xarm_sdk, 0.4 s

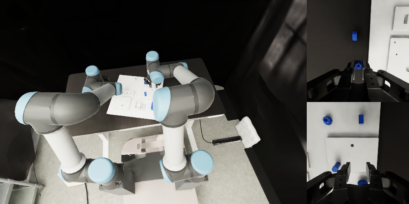R 577 -46 114, 0 0 -100, -21 -98 0, 31. L 543 320 66, 1 0 -100, -21 -98 -1, 12. Camera -170 -14 1076, 53 -2 -85, -7 -100 -2
right.set_servo_cartesian([577.4, -45.5, 113.5, 180.0, 0.0, -12.1])
right.set_gripper_position(311)
left.set_servo_cartesian([543.0, 320.0, 65.9, -179.7, -0.5, -12.4])
left.set_gripper_position(122)

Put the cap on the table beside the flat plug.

right.set_servo_cartesian([565.0, 19.9, 95.8, 180.0, 0.0, -12.1])
right.set_gripper_position(288)
left.set_servo_cartesian([534.2, 333.1, 26.6, -179.7, -0.1, -12.3])
left.set_gripper_position(1)
